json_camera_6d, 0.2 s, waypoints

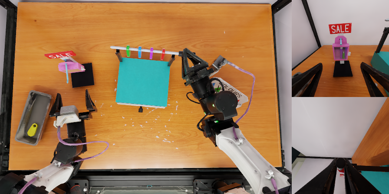R 121 -130 551, -43 -90 7, -1 8 100, 15. L -250 -6 625, -14 -98 13, 99 -14 7, 88. Camera 755, 2 -8 -100
{"right": {"position": [0.121, -0.130, 0.551], "rotation": [0.903, -0.428, 0.042, -0.006, 0.084, 0.996], "gripper": 0.015}, "left": {"position": [-0.250, -0.006, 0.625], "rotation": [0.049, -0.141, -0.989, 0.988, -0.136, 0.069], "gripper": 0.088}}

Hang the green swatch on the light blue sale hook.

{"right": {"position": [0.121, -0.130, 0.555], "rotation": [0.898, -0.438, 0.042, -0.001, 0.094, 0.996], "gripper": 0.000}, "left": {"position": [-0.250, -0.006, 0.625], "rotation": [0.051, -0.141, -0.989, 0.988, -0.136, 0.071], "gripper": 0.088}}
